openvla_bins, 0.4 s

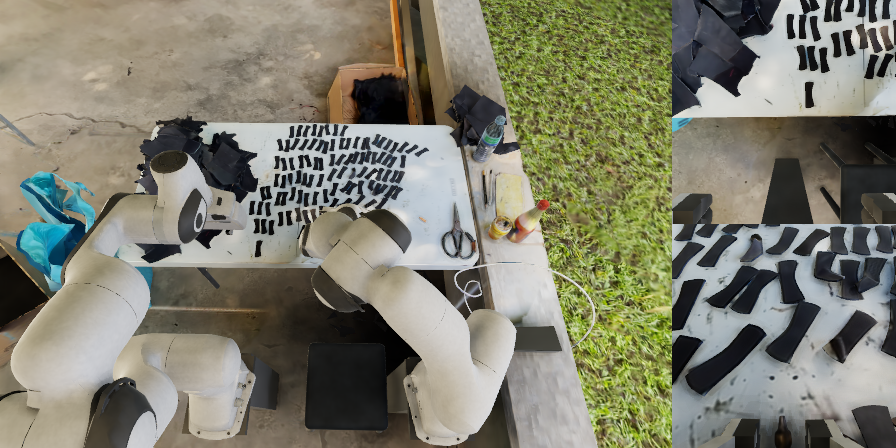R 58 -28 1311, 11 -6 99, 98 19 -10, 24. L -321 16 959, -1 49 87, 100 2 0, 78. Camera 1159, -1 -47 -89

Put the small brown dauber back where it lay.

128 128 128 128 128 128 19 128 128 128 128 128 128 254
